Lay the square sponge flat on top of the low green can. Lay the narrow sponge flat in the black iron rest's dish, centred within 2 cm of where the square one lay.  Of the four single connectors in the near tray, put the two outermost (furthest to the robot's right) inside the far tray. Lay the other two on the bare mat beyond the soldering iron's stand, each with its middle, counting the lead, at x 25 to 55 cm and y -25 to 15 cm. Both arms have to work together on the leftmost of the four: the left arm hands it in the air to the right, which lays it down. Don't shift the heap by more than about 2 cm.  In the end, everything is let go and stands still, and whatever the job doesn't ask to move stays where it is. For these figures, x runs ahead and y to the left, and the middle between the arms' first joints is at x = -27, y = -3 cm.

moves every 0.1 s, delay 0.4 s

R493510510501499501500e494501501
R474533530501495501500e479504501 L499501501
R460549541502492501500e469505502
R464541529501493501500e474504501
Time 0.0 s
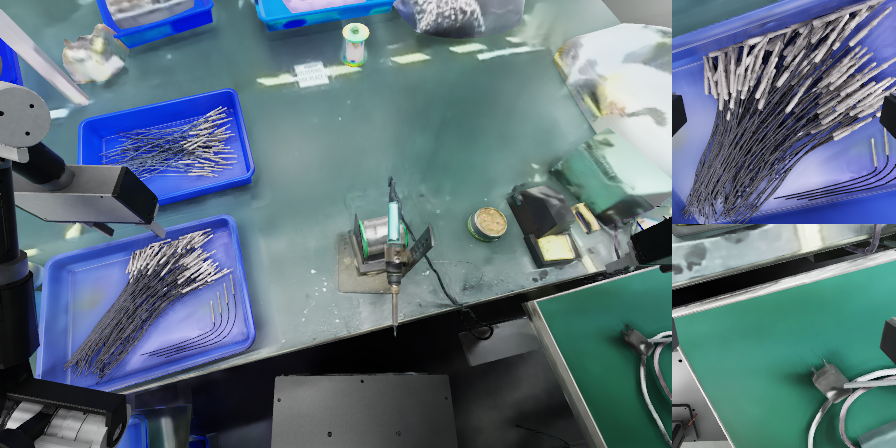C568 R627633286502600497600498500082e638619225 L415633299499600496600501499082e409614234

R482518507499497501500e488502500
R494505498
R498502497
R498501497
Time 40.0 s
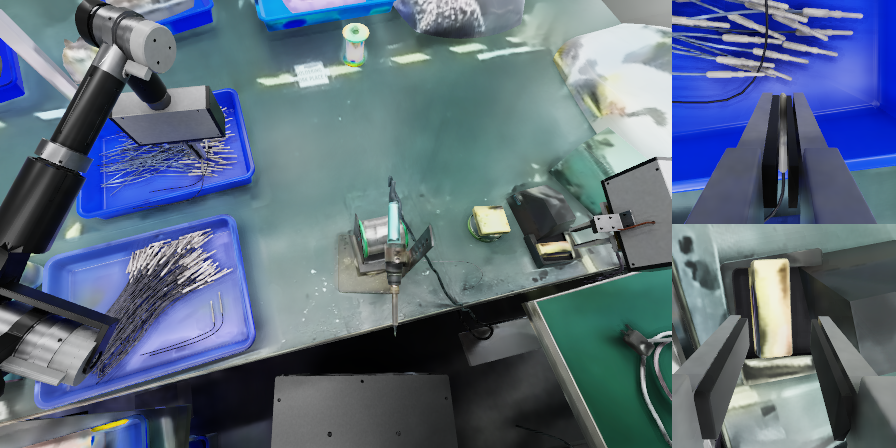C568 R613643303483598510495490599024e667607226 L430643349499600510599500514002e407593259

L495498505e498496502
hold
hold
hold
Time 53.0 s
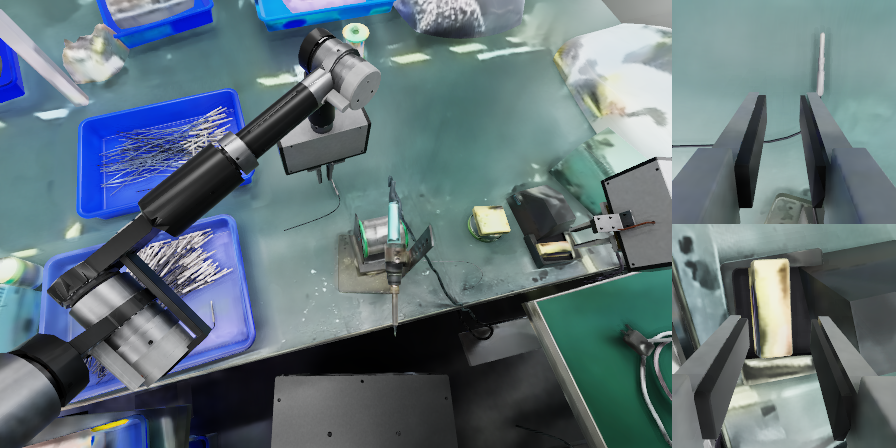C568 R613643303483598510495490599024e667607226 L494647335500600500595500532014e440585266

hold
hold
hold
hold
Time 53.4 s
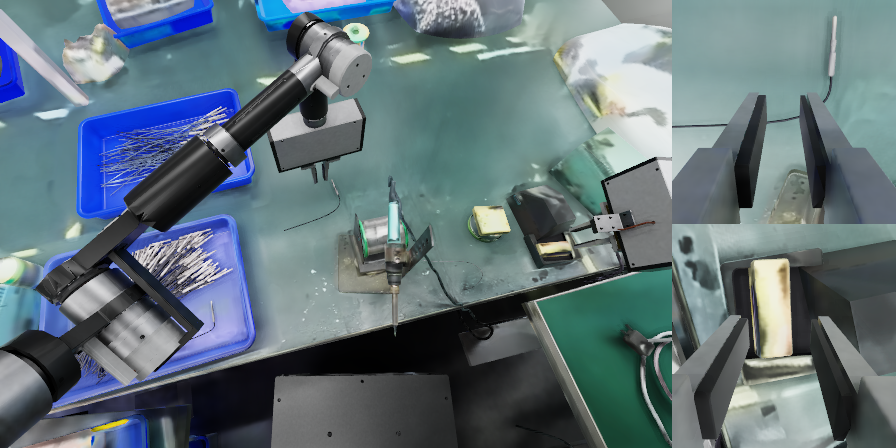C568 R613643303483598510495490599024e667607226 L493644334501600498595500532014e438584267

L499501497500501499500e497503498
L496503491499502499500e495511493
L493505483498503498500e494519487
L488506475498504497500e491527480
L482507469497504497500e489533474
L474509464497503498500e488535468
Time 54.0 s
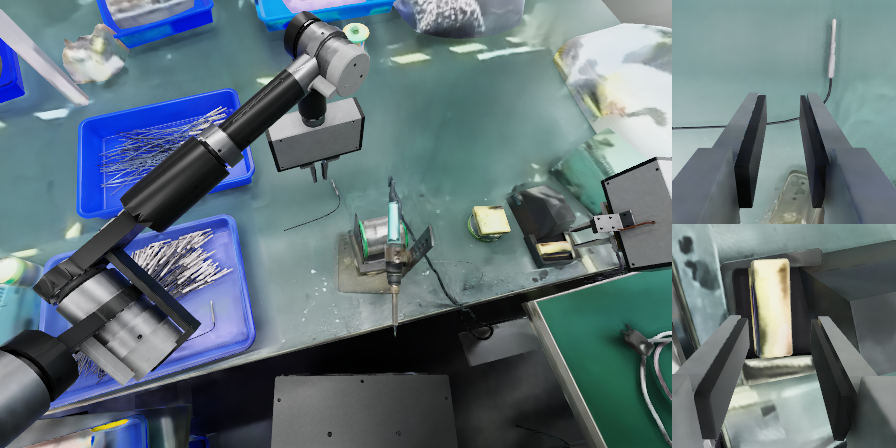C568 R613643303483598510495490599024e667607226 L492644334501600498595499531014e437586266

L467509459497503498500e486538462
L460508455497502498500e485538457
L454507453497500498500e484536453
L450506450e485533451
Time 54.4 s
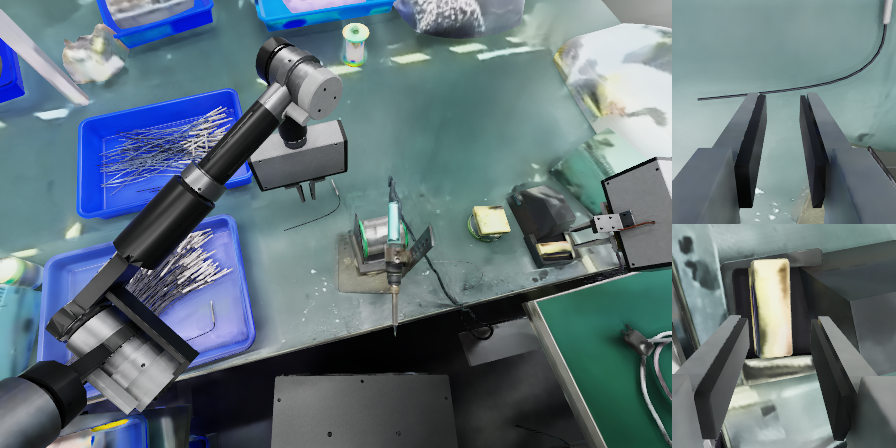C568 R613643303483598510495490599024e667607226 L486646322504600494597497525014e433597257

L449504450498498500500e486528451
L451503450497498501500e487523454
L455501453498498501500e488518459
L462500459498497501500e490514464
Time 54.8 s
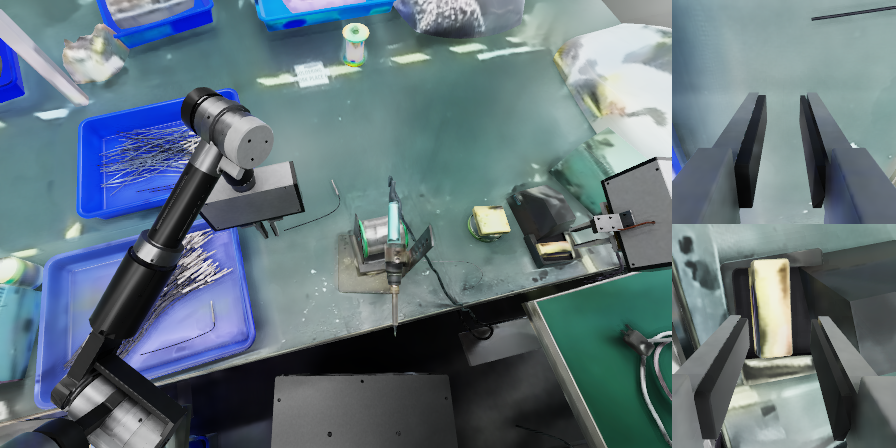C568 R613643303483598510495490599024e667607226 L467649303507599490597496523014e427612239

L473500469e493509474
L484499482499499501500e496505485
L494500493e498502495
hold
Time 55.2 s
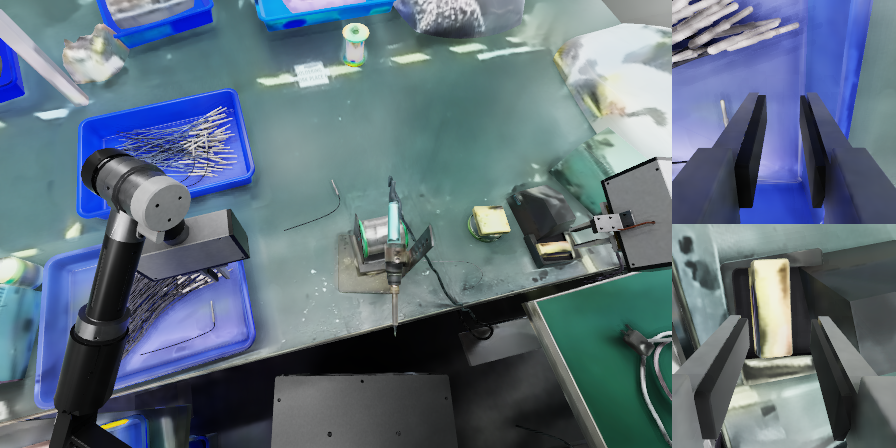C568 R613643303483598510495490599024e667607226 L447649282506599487596498526014e423622220

hold
hold
hold
L500504500
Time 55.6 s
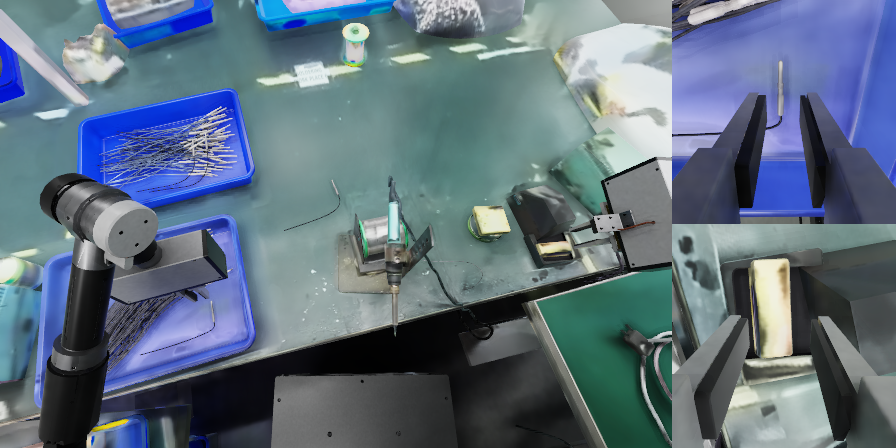C568 R613643303483598510495490599024e667607226 L441649275504599486596500528014e421624214

L499509499
L499511498
L500511498
L499510498
L499510498
L500511498e505502491
L500511497e506502491
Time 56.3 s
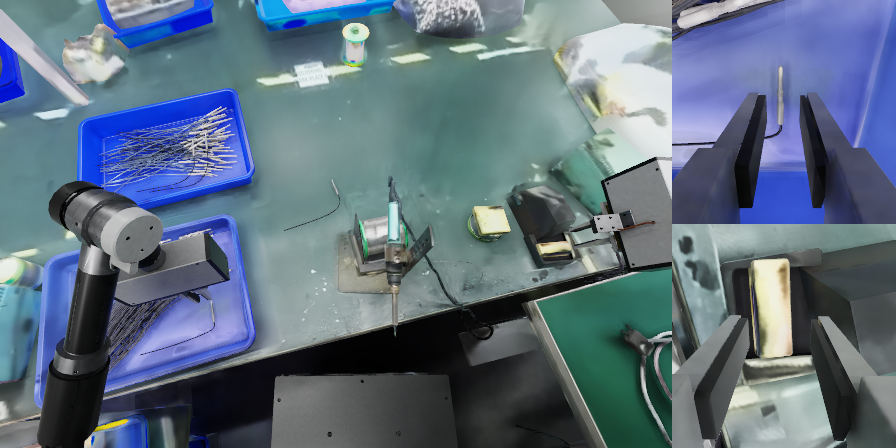C568 R613643303483598510495490599024e667607226 L441652275505599486596499528014e420624212

L501510498
L501510498
L501511498
L501511498
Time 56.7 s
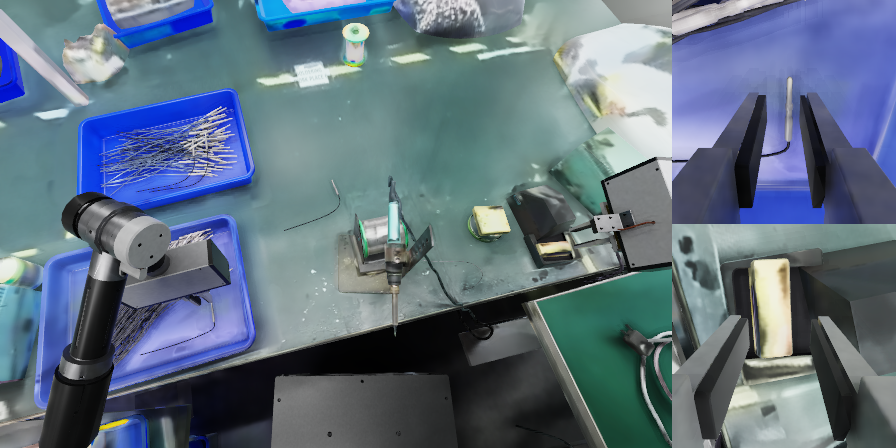C568 R613643303483598510495490599024e667607226 L440657274504599486596500528014e420625209

L500508498
L500506498
L500503499500501500495
L500501500500501500495e505501498
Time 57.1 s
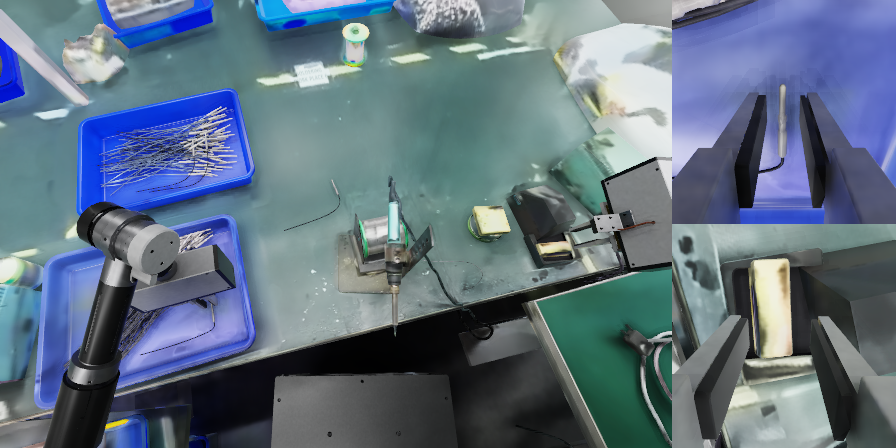C568 R613643303483598510495490599024e667607226 L441661274505599486596499528014e420626206

L500501500500500500495e505501498
L501500499500500500495
L500501499
hold
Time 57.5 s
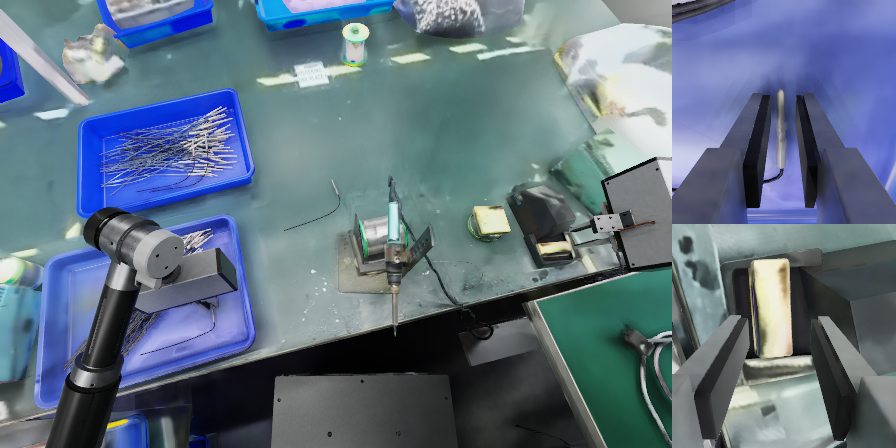C568 R613643303483598510495490599024e667607226 L441663273505599487596499527010e420626205

hold
hold
L500494500
L500488500
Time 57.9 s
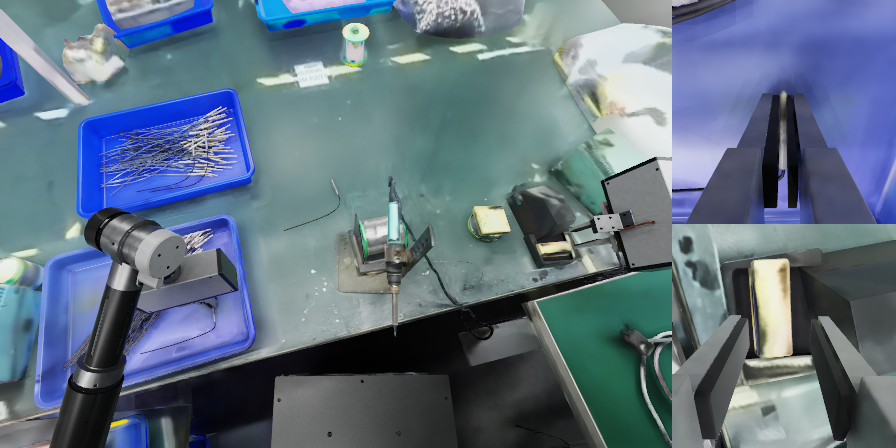C568 R613643303483598510495490599024e667607226 L441663274505599487596499526002e421626205

L500482501
L500477503
L508471514504493496500
L516467524508487492500
L511480514505493495500
L503495503
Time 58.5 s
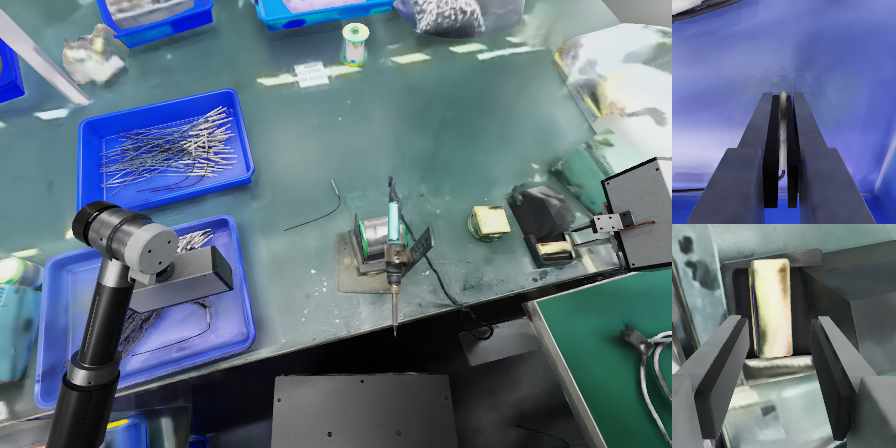C568 R613643303483598510495490599024e667607226 L440658273504599486596500527002e422626207

hold
hold
L504499507501498500500e502499505
L514494528503495499500e508494517
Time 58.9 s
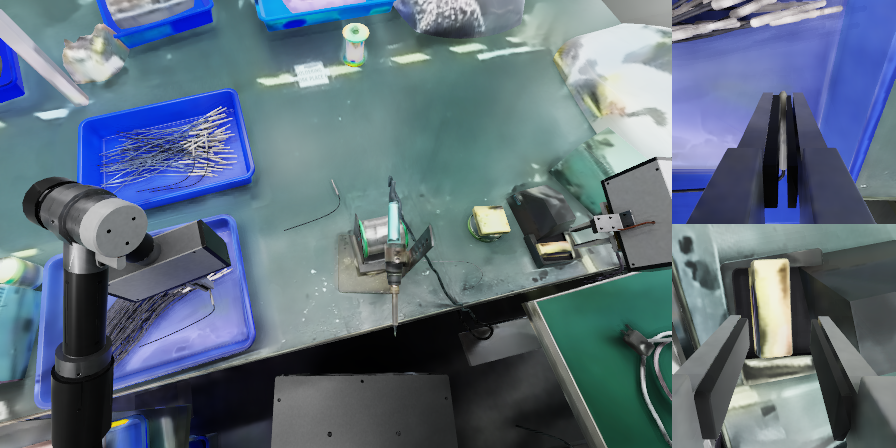C568 R613643303483598510495490599024e667607226 L444648280512599494593491537002e427624213

L528487554506491497500e515488534
L540478576510486495500e521480547
L550467590511484493500e525472555
L559454596511483491500e529462561
L564442596512483490500e531455559
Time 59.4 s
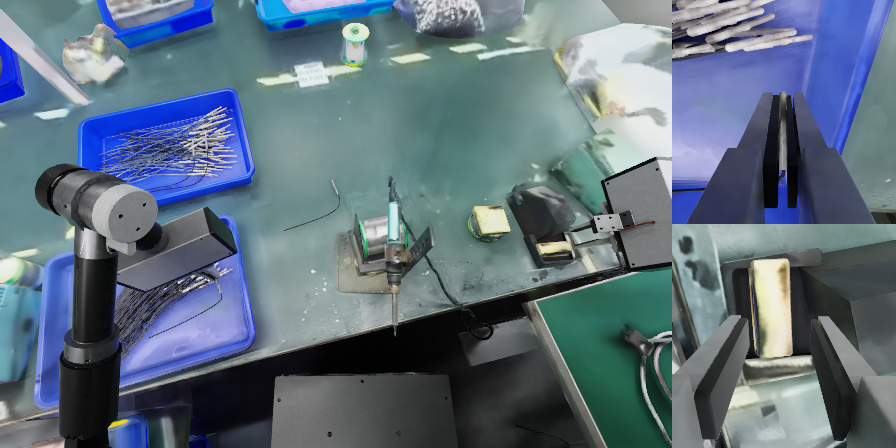C568 R613643303483598510495490599024e667607226 L448647288513599498590489542002e430622218

L566434590512484489500e530449555
L566430579511486489500e529446549
L560432565509488490500e526447540
L552438550507490491500e523452531
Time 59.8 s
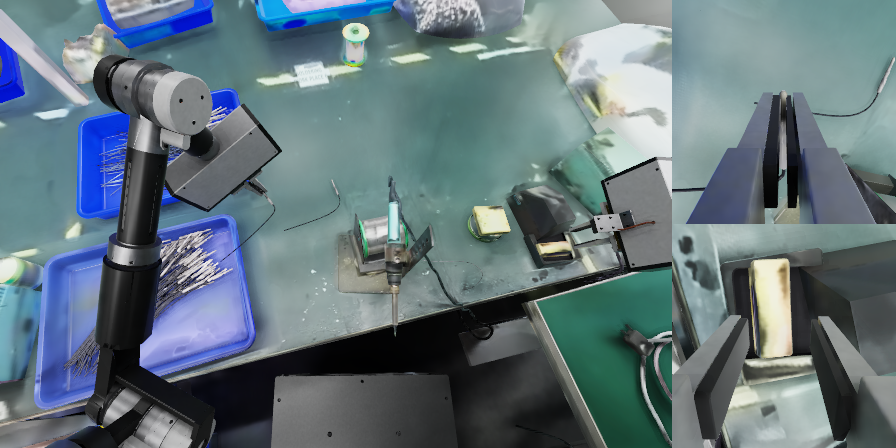C568 R613643303483598510495490599024e667607226 L470631327522596518574471561002e440609240

L540451534506493494500e517463521
L524470518504496496500e510478511
L508489506e504492504
L501498501
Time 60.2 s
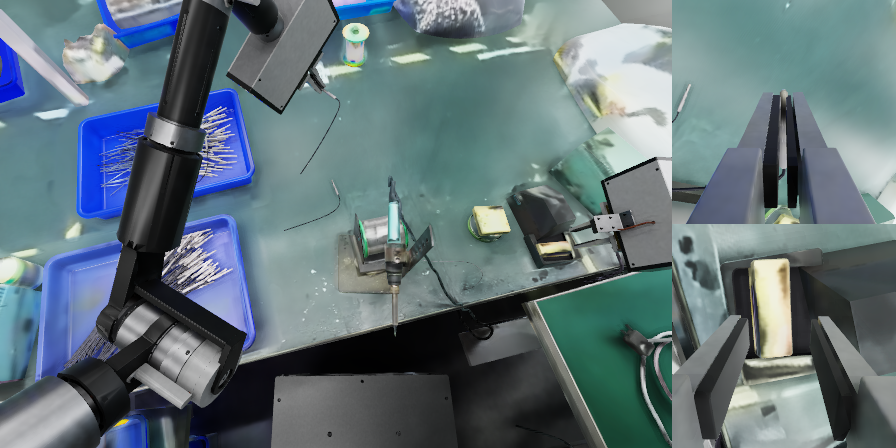C568 R613643303483598510495490599024e667607226 L497603359531587538554451569002e451589260

hold
hold
hold
R492499507502501501500e495502502
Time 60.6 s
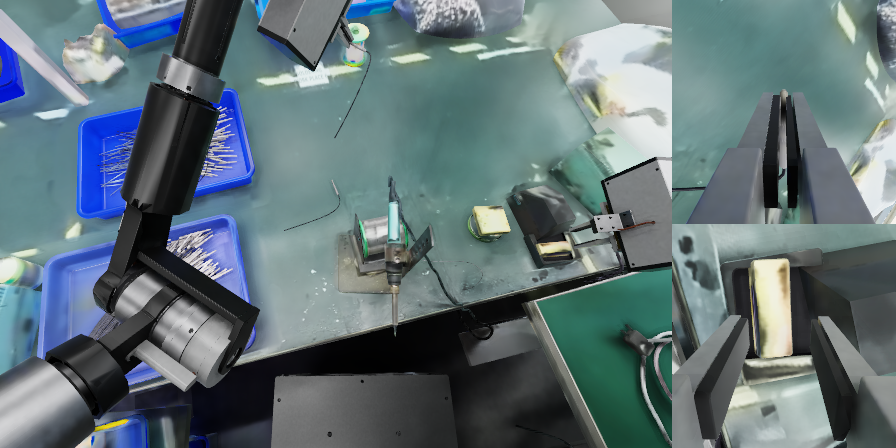C568 R613643303483598510495490599024e666607227 L505592367533584544548445569002e455580265

R472496524507502505500e482507507
R446490543512503510500e464513513
R423482558516505515500e446516517
R405469567519506518500e432516519
R396457566520506520500e422512518
R391445562521507522500e415507514
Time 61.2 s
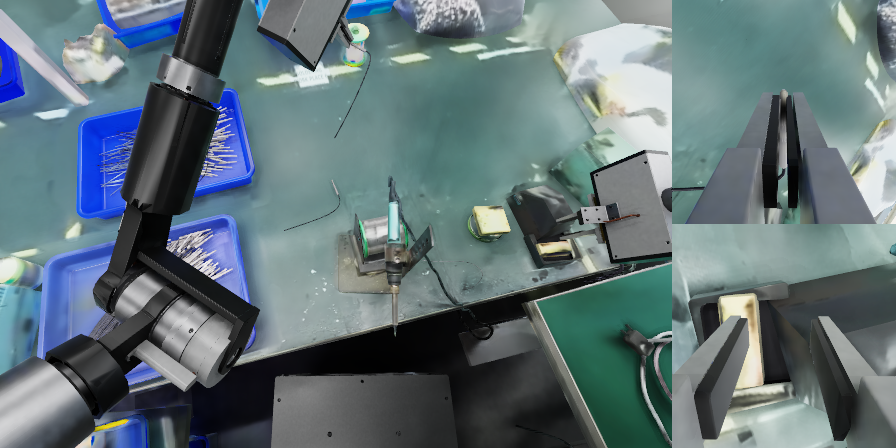C568 R605642310479596517498482598024e660609229 L505593367533584544548445569002e455580265

R394437553519508522500e414501509
R403433541516507521500e417494505
R413433530514506520500e424490500
R430442519511505517500e437488496
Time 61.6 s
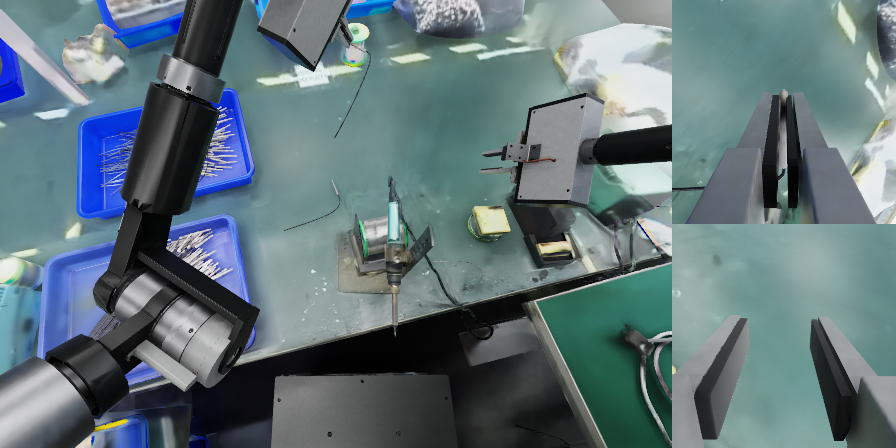C568 R565627339457577547517456588024e631614235 L505593367533584544548445569002e455580265

R448454511508503512500e452489496
R469472505505501507500e472492497
R488490500502500503500e490497499
R498498500
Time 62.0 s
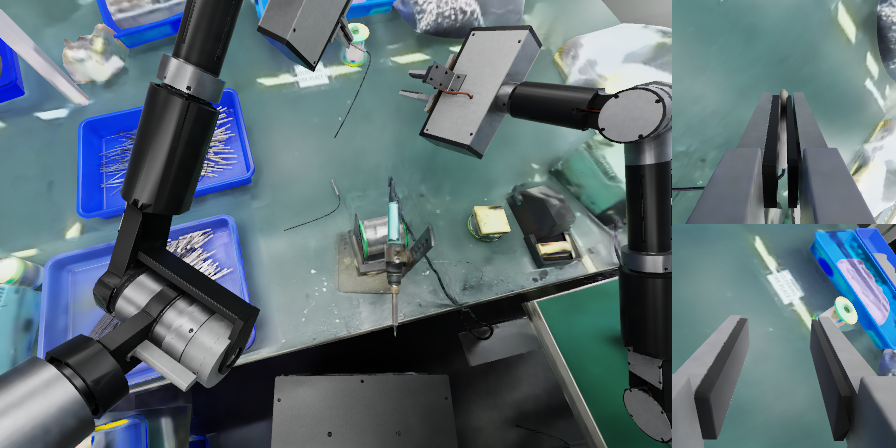C568 R526599356445548568541445573024e599613237 L505593367533584544548445569002e455580265

hold
hold
hold
R493504508e497496504
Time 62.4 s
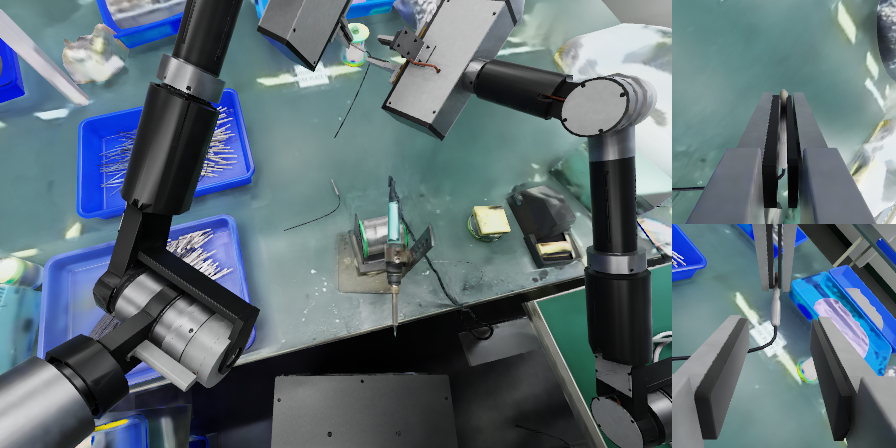C568 R515589358442538572548445568024e588610236 L505593367533584544548445569002e455580265

R480512521e492489512
R478513523e491488513
R489506510e495493507
R498501502
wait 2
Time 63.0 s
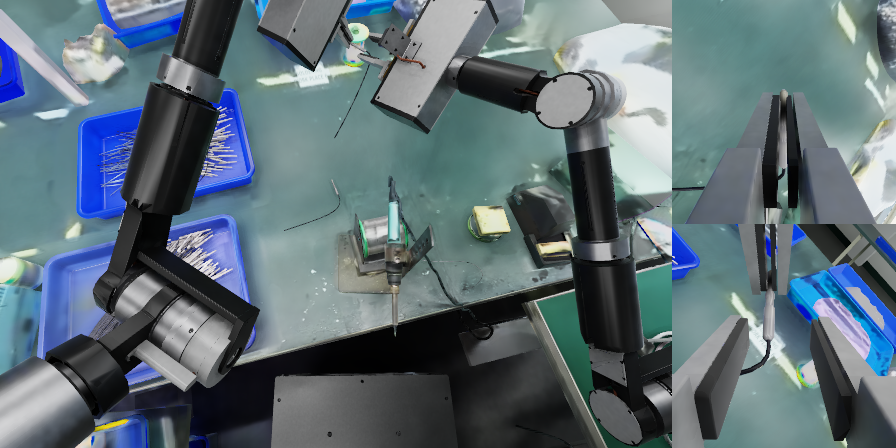C568 R511592364442538572549445568024e586608238 L505593367533584544548445569002e455580265

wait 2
R499500500500500500495
R500500500499500500495
R500500500500500500492
R500500500500500500492
R500500499499500500493
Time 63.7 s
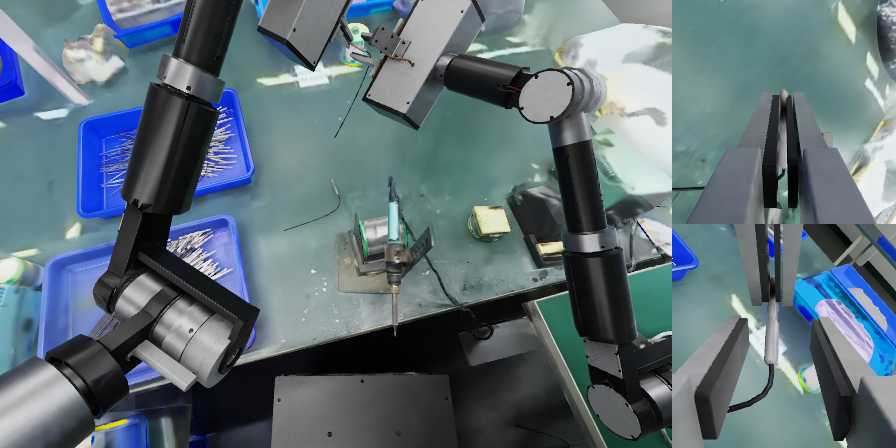C568 R509593365442538572549445568023e585607239 L505593367533584544548445569002e455580265

R500500500500500500494
R500500500500500500495
R500500500500500500495
hold
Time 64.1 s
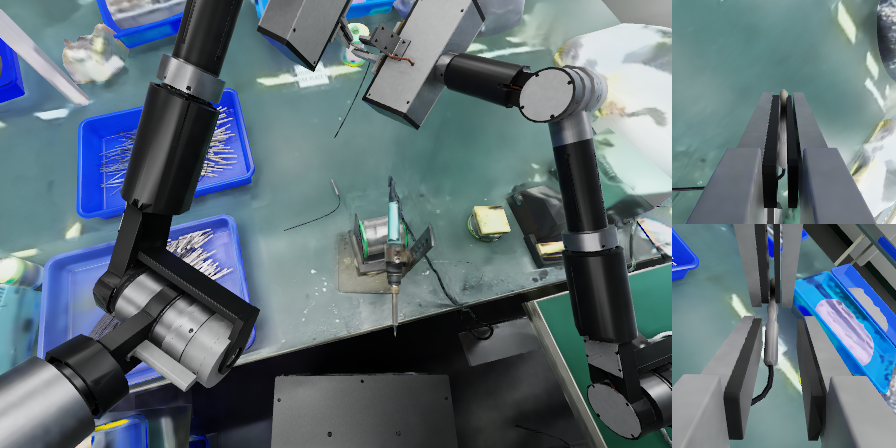C568 R509593365442539572548445568011e585606239 L505593367533584544548445569002e455580265

hold
hold
R500500500500500500506
hold
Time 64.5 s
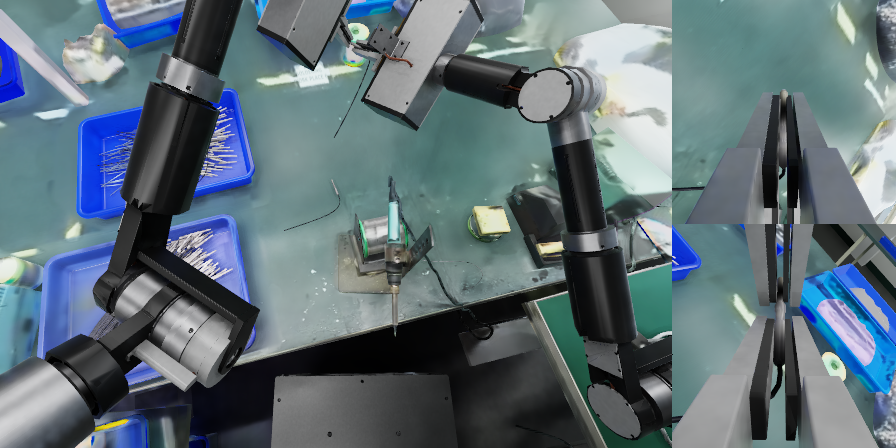C568 R509593365442539572548445569004e585606239 L505592367533584544548445569002e455580265

hold
hold
L500500500500500500512
L500500500500500500512
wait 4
L496489498
L491479495
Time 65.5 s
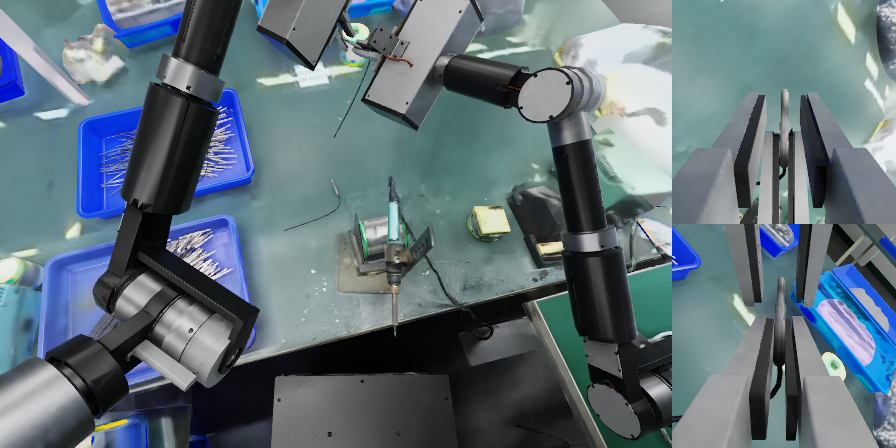C568 R509593365442539572548445569004e585606239 L505592367533584544548445569014e455579265

L484466494500500500521e478488515
L479459494500500500521e470483520
L485475499
L497492501
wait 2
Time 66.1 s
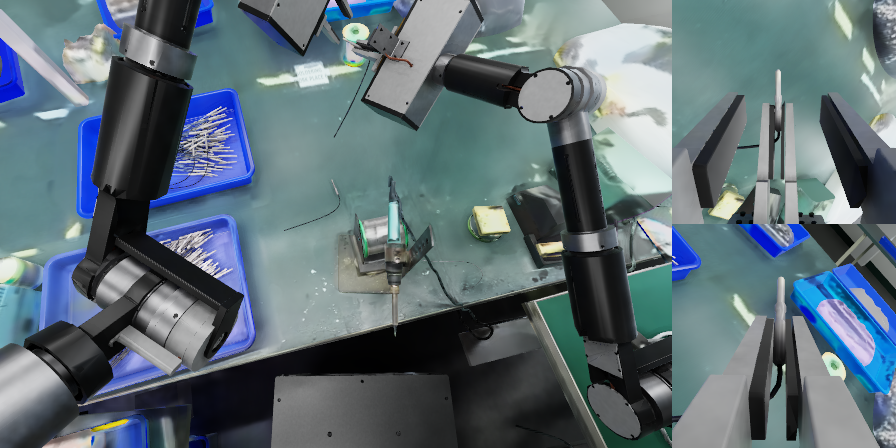C568 R509593365442539572548445569004e585606239 L501582363534584542548446569033e451577268

hold
R525539509490506506500e508507494
R584627519470520519500e528523479
R569603512477516514500e523518482
R587622496475520515500e529520477
R563584496482516513500e521514484
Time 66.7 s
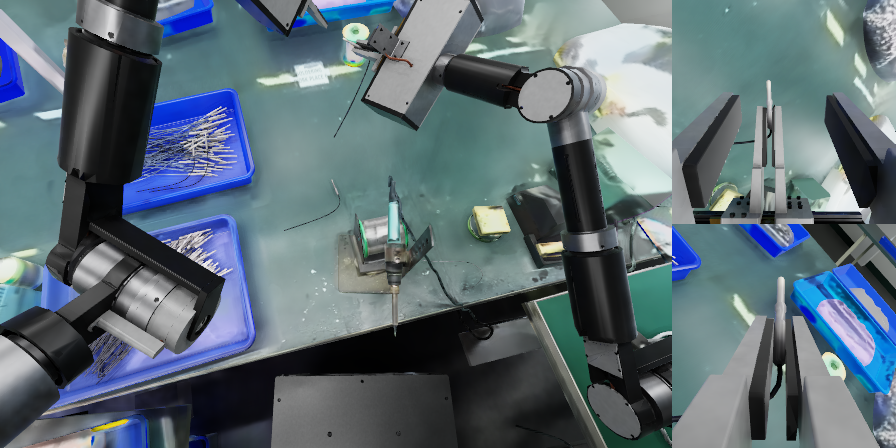C568 R510596366442539572550448569004e586607238 L499578364533584544548445569035e448574270

R554572488485512507500e517511486
R529536494492507506500e509505493
R510514497498502501500
hold
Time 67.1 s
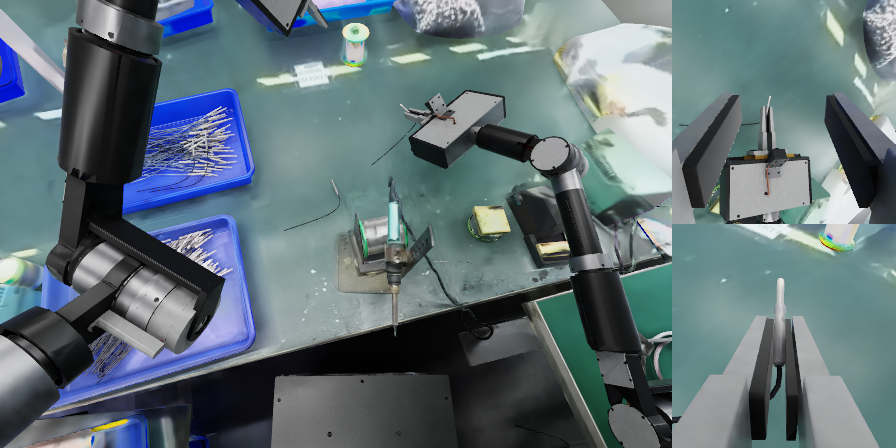C568 R543642370450553569577489563004e596614231 L499578364533584544548445569035e448574270

hold
hold
hold
R500504500
